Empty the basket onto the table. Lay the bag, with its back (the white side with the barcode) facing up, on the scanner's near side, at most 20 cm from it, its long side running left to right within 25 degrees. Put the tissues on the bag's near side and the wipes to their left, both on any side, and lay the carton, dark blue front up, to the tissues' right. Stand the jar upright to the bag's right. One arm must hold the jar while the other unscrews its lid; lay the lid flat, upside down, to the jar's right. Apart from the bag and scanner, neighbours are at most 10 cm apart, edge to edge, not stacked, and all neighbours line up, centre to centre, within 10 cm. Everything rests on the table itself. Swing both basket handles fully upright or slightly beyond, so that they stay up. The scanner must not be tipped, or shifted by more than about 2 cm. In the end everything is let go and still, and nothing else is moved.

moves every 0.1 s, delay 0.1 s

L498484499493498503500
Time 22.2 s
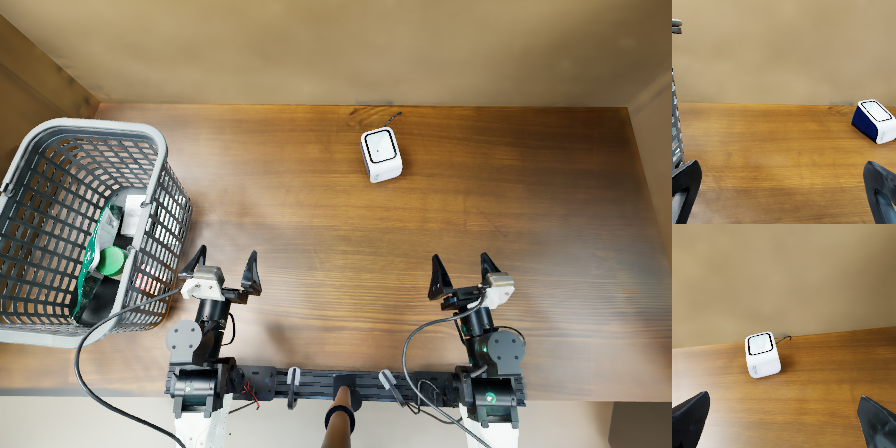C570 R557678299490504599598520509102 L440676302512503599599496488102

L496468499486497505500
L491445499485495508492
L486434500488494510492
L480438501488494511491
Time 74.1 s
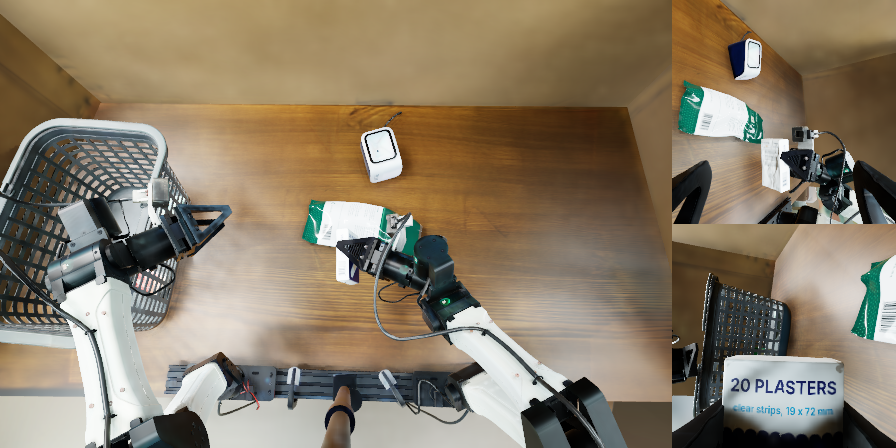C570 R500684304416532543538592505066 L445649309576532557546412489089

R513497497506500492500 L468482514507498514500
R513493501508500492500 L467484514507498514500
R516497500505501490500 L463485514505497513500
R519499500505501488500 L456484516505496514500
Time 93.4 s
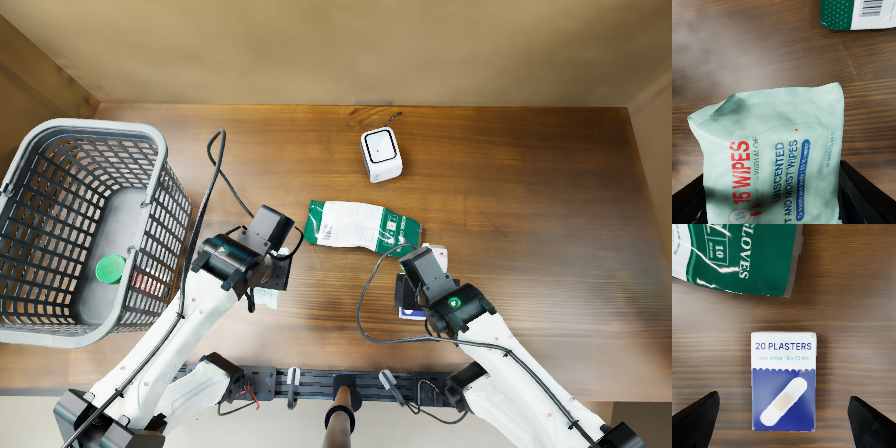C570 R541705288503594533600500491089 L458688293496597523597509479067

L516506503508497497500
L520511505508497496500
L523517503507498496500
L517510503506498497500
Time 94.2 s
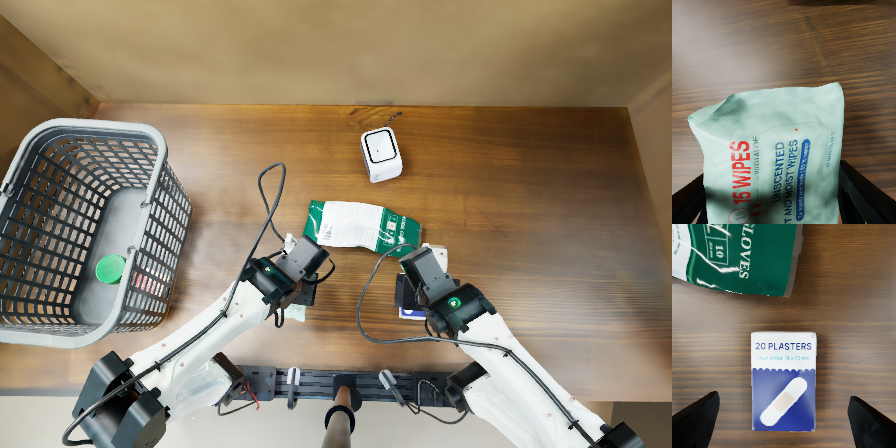C570 R541705288503594533600500491089 L470706289500597523598505481067

L515512505505499495500
L515511508506499495500
L514512507505500495500
L512507507505500496500
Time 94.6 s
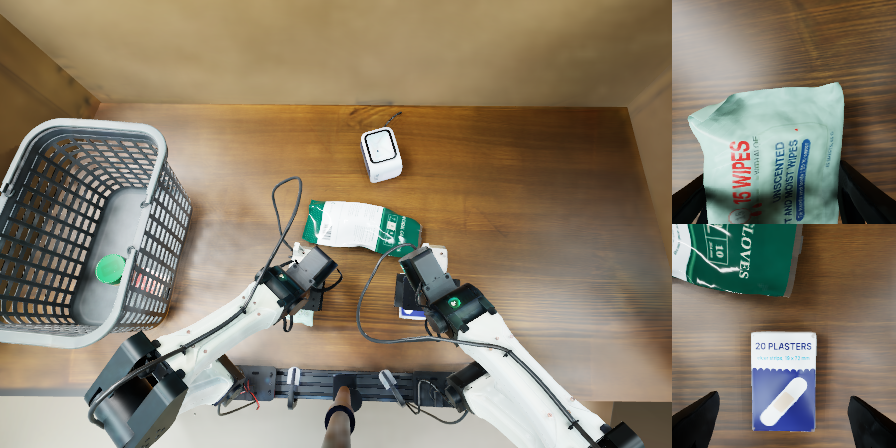C570 R541705288503594533600500491089 L473716287501598522598503482067

L510503509506500496500
L510501511506501496500
L509499511506501496500
L508495511506501497500
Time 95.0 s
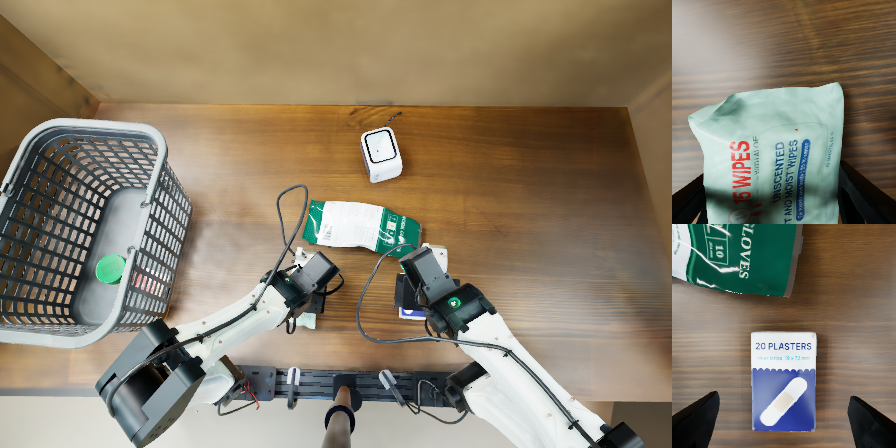C570 R541705288503594533600500491089 L473722286501598521598503483067

L508494512507501497500
L509494513507501496500
L509495512507501497500
L508496512507501497500
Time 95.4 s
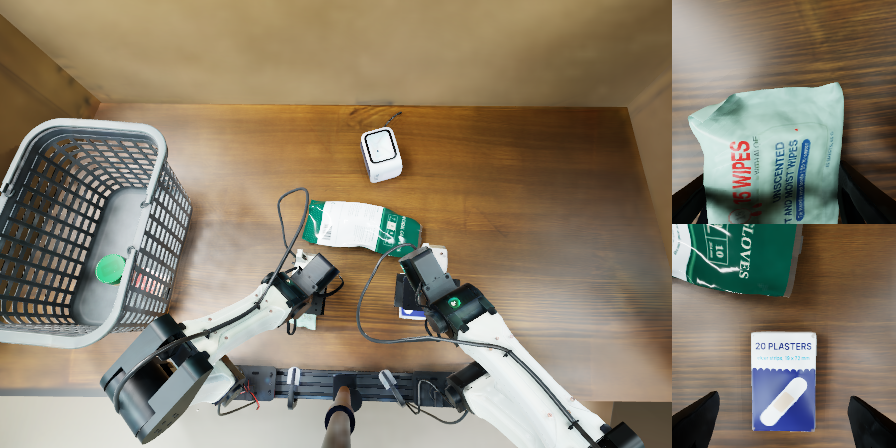C570 R541705288503594533600500491089 L474724286502598521598502483067

L507497511506501497500
L506496509505501498500
L505496508504501499500
L504495508504501499500
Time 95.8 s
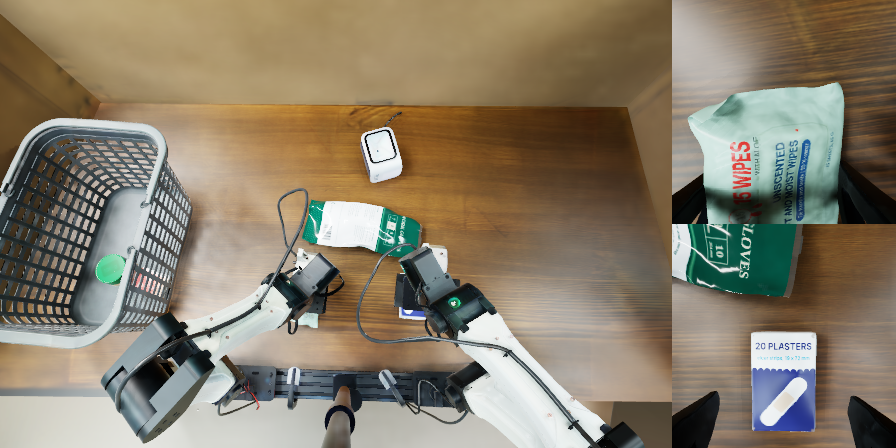C570 R541705288503594533600500491089 L475725287503597523599501483067

L504495508504501499500
L504495508504502499500
L504495508504502499500
L504495508504502499500
L504495507504502499500
L504495507504502499500
L504495507504502499500
L504495508504502499500
L504495508504502499500
L504495507504501499500
L503496505503501500500
L502496505503501500500
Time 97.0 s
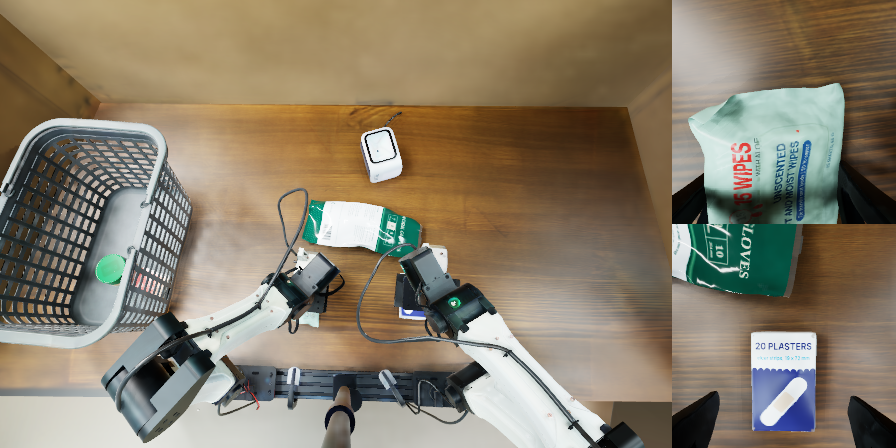C570 R541705288503594533600500491089 L475725288504597524599500483067

L501496505
L501496504
L501496503
L501496503
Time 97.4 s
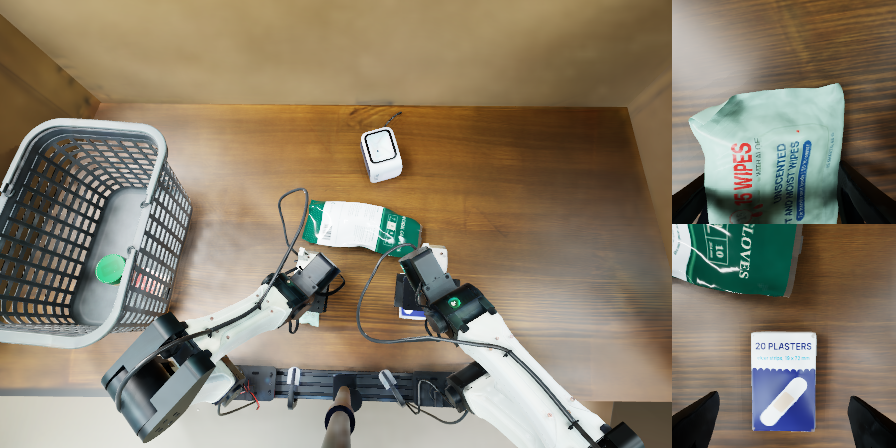C570 R541705288503594533600500491089 L475724288504597525598500482066

L501497503
L501497503
L501497503
L501497503
L501497502
L501497502
L501497502
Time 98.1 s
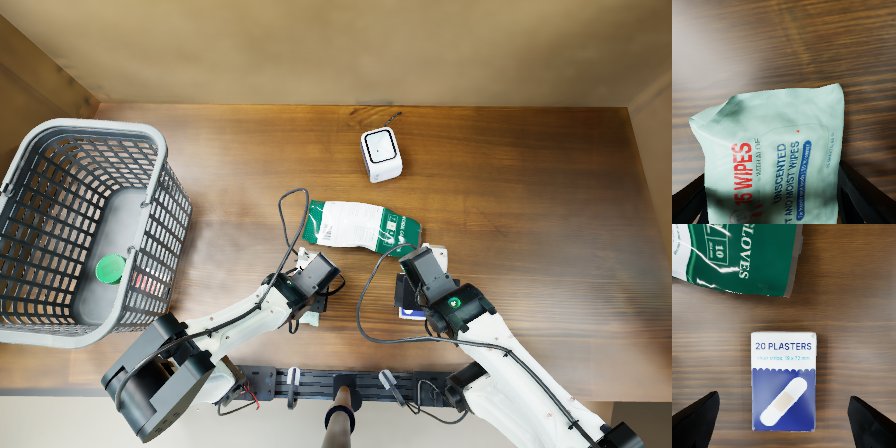C570 R541705288503594533600500491089 L475724288504597526598501482066

L502498501
L502498501
L502499500
L502499500
L502499500
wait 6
L501500500500500500533
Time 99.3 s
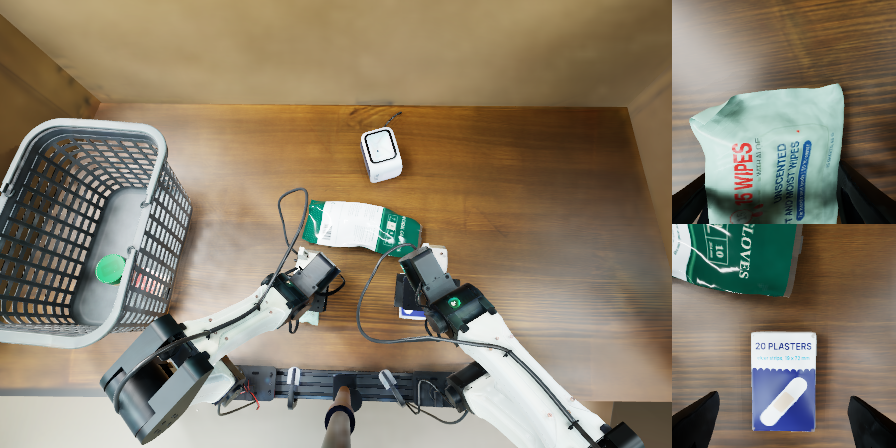C570 R541705288503594533600500491089 L475724289504596526598501482066

L501500500500500500533
L500500500499500500518
hold
hold
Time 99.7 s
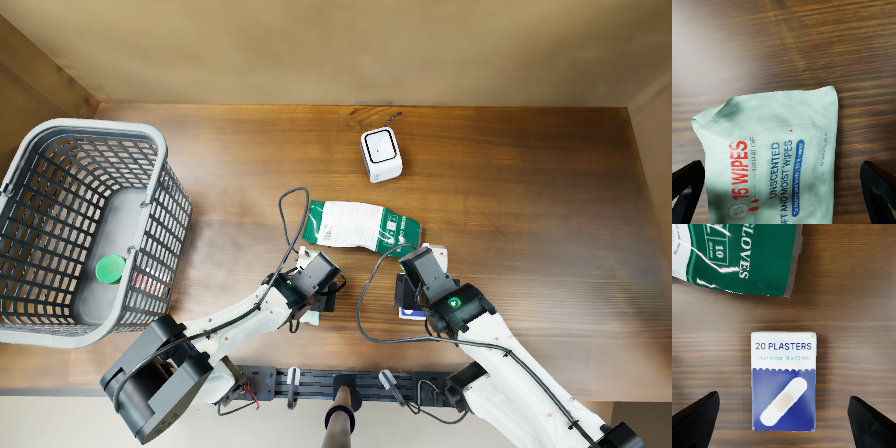C570 R541705288503594533600500491089 L476723289505596527598500482098

L498502498
L499486499
L500470500
L502455505
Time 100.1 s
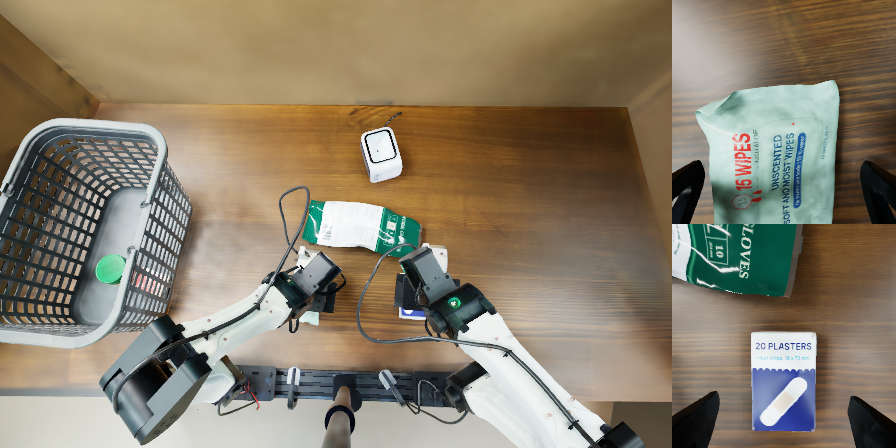C570 R541705288503594533600500491089 L475721288503597524598502481099

L503449509504500498500
L490446508504500501500
L477443508505501503500
L465442511506501505500
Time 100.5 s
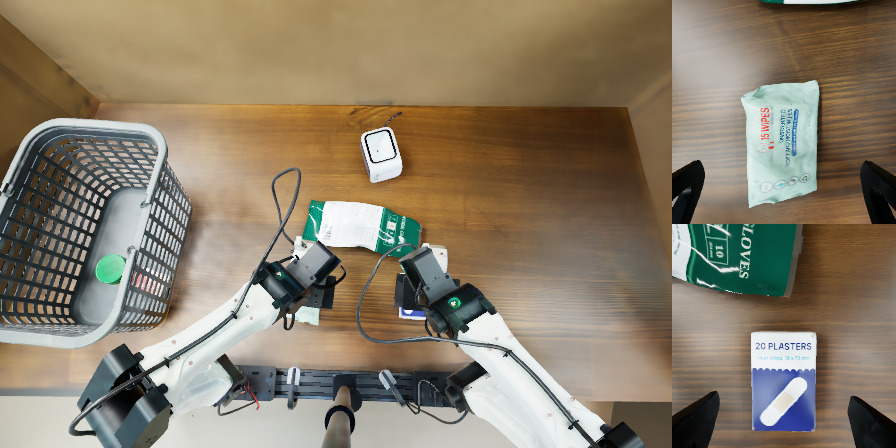C570 R541705288503594533600500491089 L474704288503597525598502481099

L459443513507502506500
L454447513506502508500
L451449513506503508500
L449450512506504509500
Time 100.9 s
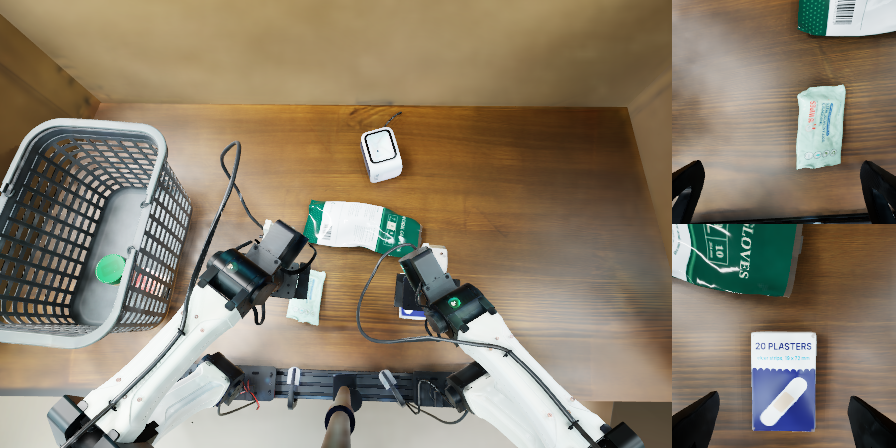C570 R541705288503594533600500491089 L461684291499596529598506484099

L447451510505505509500
L446452509505505509500
L446454509504506509500
L445457507503507509500
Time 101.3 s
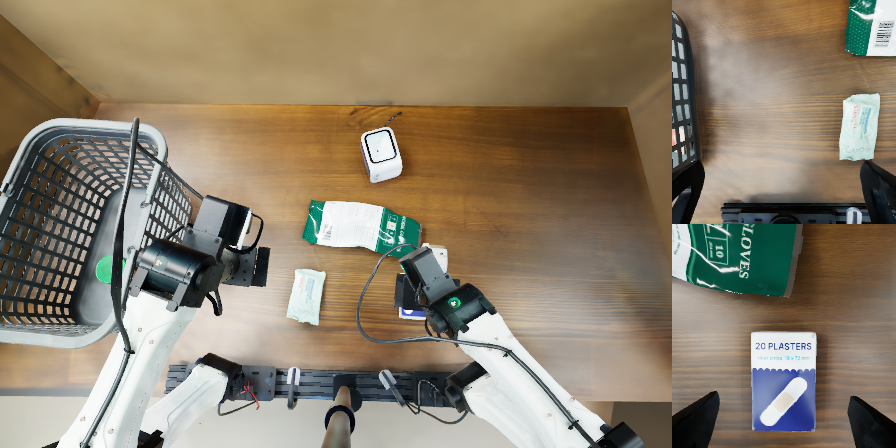C570 R541705288503594533600500491089 L443667294493594534598513486099

L445459506502507509500
L452470506500508507500
L460479506498509506500
L464484505497509504500
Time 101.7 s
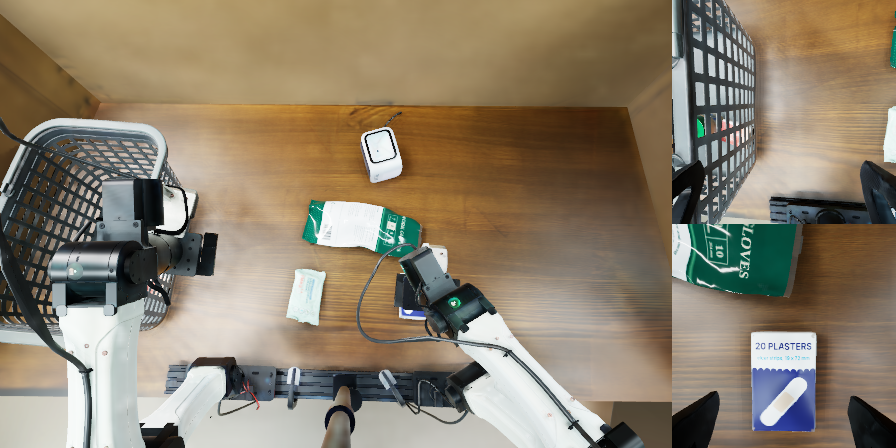C570 R541705288503594533600500491089 L424652297485591540597521488099

L475490505497508503500
L474492506498507502500
L469493505498506502500
L462491505498505502500
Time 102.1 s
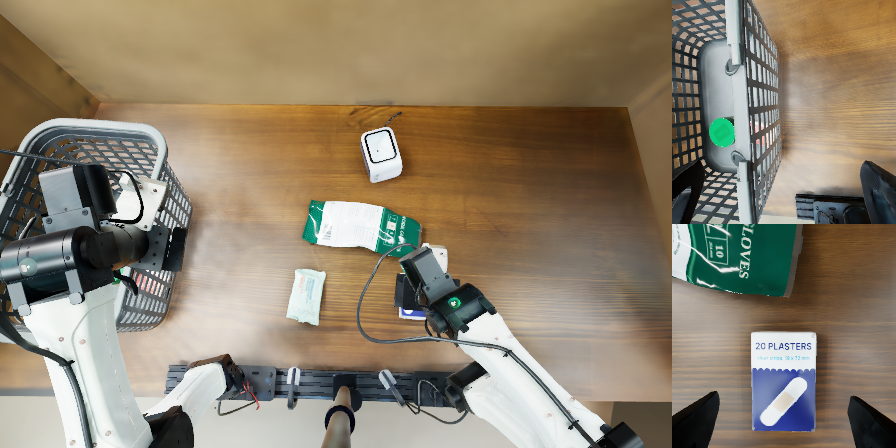C570 R541705288503594533600500491089 L414646298483590540596525485099

L472495504498505501500
L472498505498506500500
L467499505498506500500
L460499505498505500500
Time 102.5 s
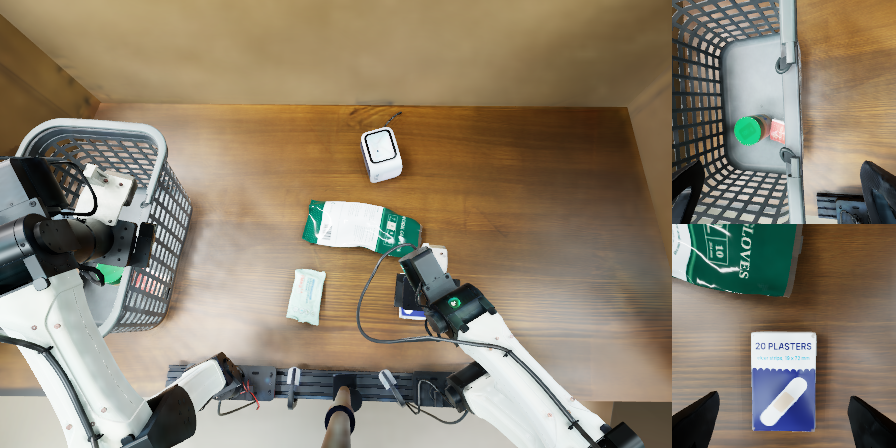C570 R541705288503594533600500491089 L402642299481589540595527485099

L471502505498505500500
L471507504497506499500
L467510504496506498500
L459514503495505498500
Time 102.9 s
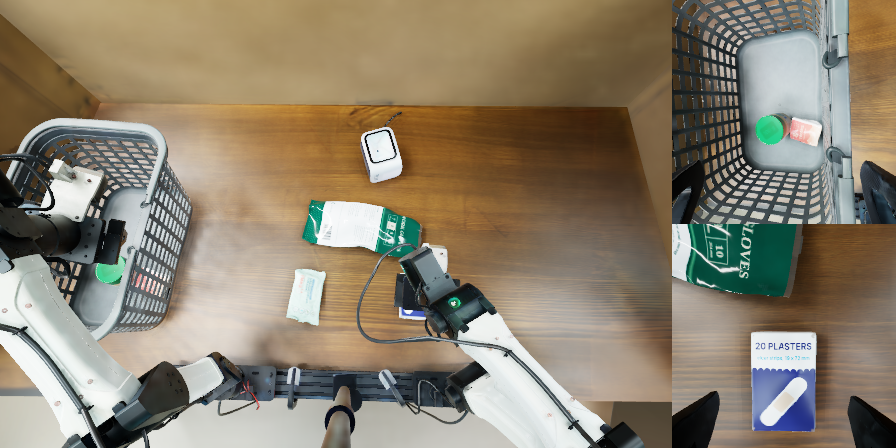C570 R541705288503594533600500491089 L391642300480590539594528483099

L470514504496505497500
L475522502495506496500
L476528501494506496500
L472536500491505495500
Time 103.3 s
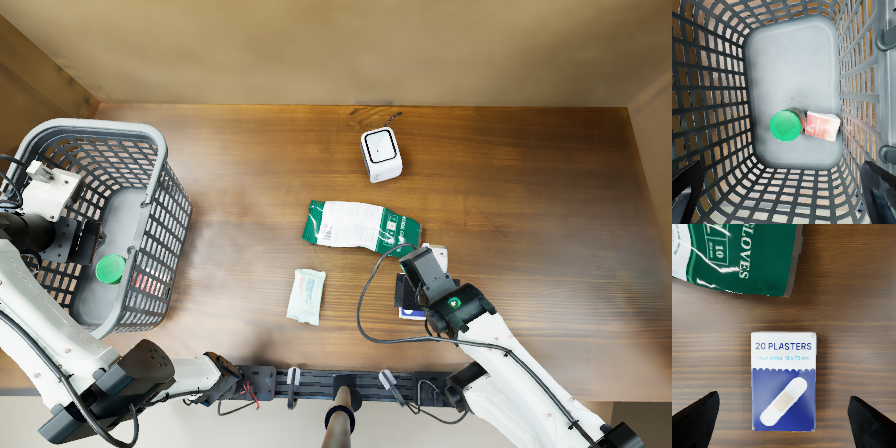C570 R541705288503594533600500491089 L380646300482592535594526480099

L478533501492504495500
L482539499491504494500
L483544497490504494500
L482551496488503492500
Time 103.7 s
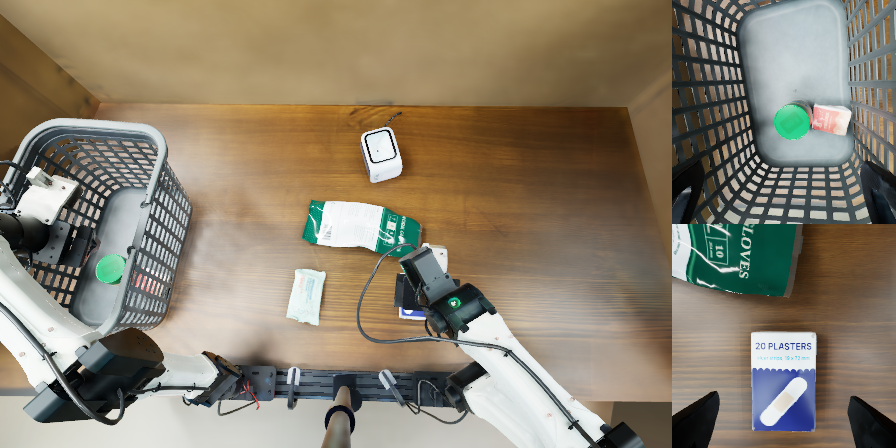C570 R541705288503594533600500491089 L374653300486595529594522475099

L485545496489503493500
L487545494489503494500
L487547493488503494500
L487552492487502493500
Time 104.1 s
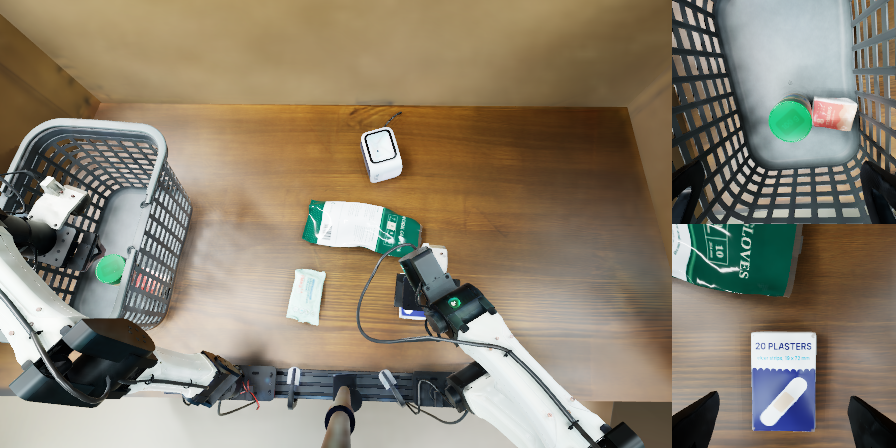C570 R541705288503594533600500491089 L370665300492597521594515470099

L489547492488502494500
L491542492489501495500
L493536492490501495500
L494536492490501495500
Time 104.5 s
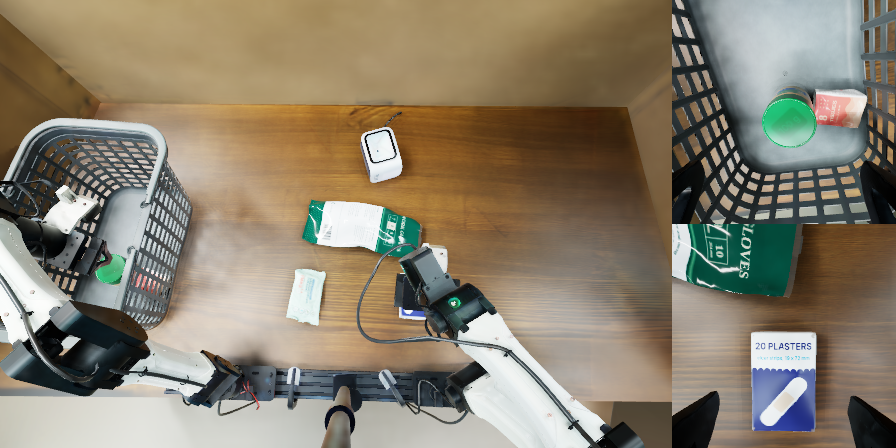C570 R541705288503594533600500491089 L368675300496599512594508467099

L495534492491501495500
L496530493492501496500
L496527493493501496500
L497525493494501496500
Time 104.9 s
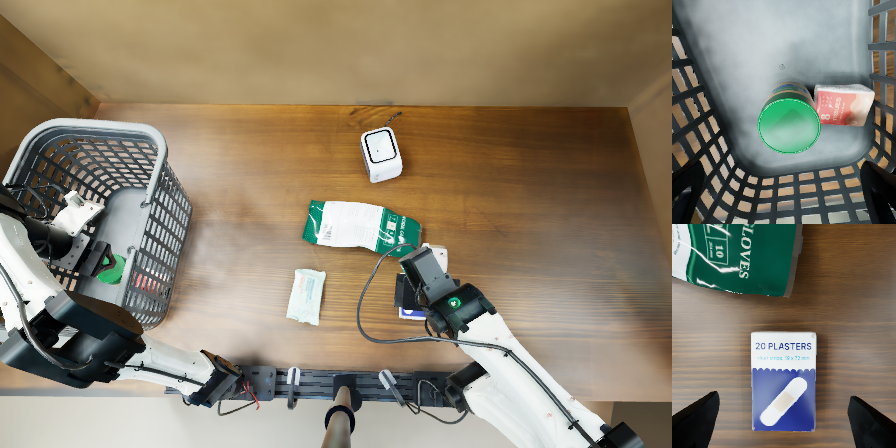C570 R541705288503594533600500491089 L367681299498600506594504466099

L497525494494501496500
L497525494494500496500
L497525493494500496500
L498523493494500496500
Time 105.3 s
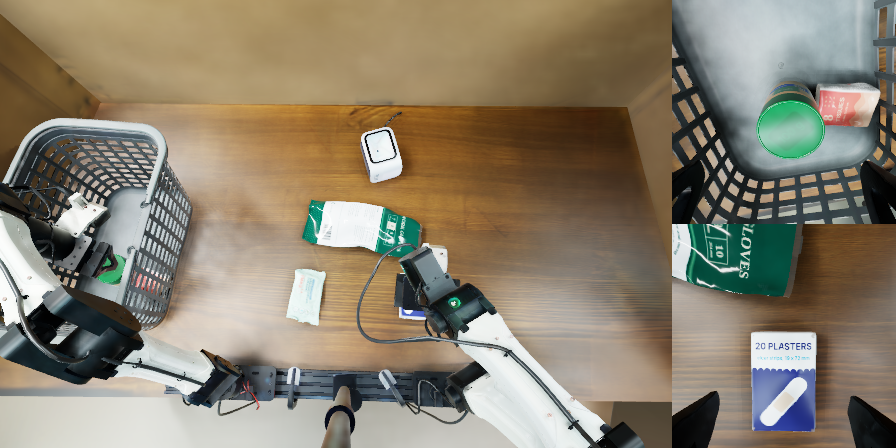C570 R541705288503594533600500491089 L366684299499600504594502465099

L499520493495500497500
L499517493495500497500
L499516494496500497500
L499515494496500497500
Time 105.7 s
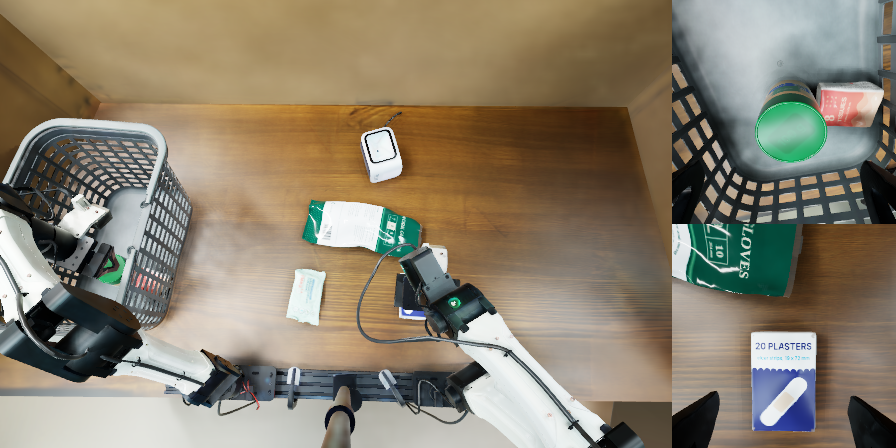C570 R541705288503594533600500491089 L366686299499600503594502465099

L500515494496500497500
L500513495496500497500
L499508497
L499503498
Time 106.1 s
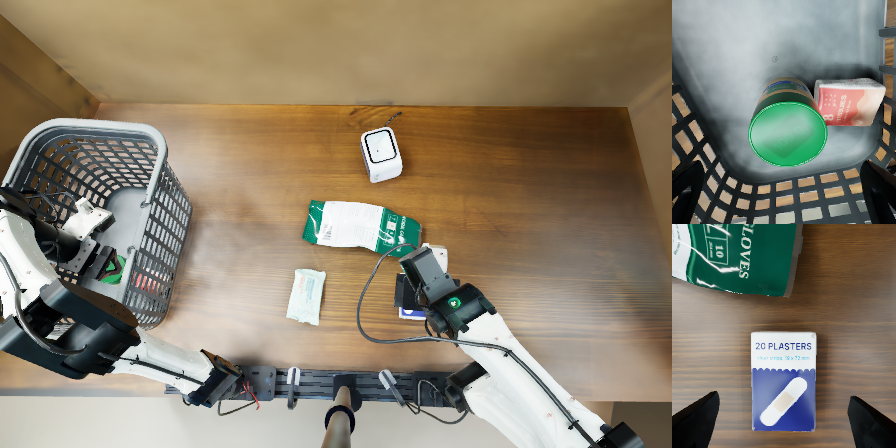C570 R541705288503594533600500491089 L366689298502600499593498465099

hold
hold
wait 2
L505503497
L509506494
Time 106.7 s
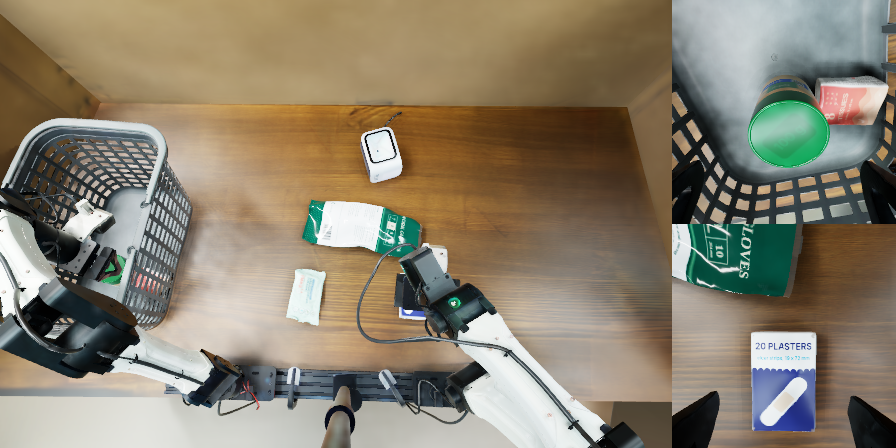C570 R541705288503594533600500491089 L366690297502600498593497465099

L507508494
L503505498502500503500
L500502500503500504500
L500502500503500503500
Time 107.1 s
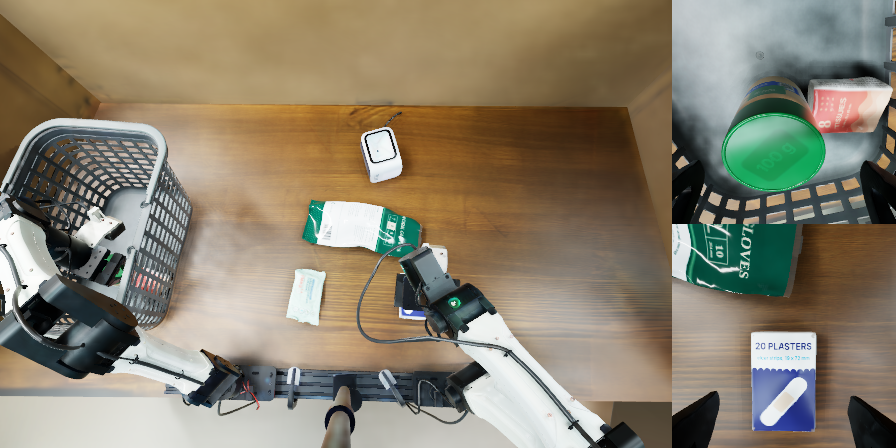C570 R541705288503594533600500491089 L367697296505600496593494465099

L500498500503500503500
L500497500503500503500
L500497501503500503500
L499497501503500503500
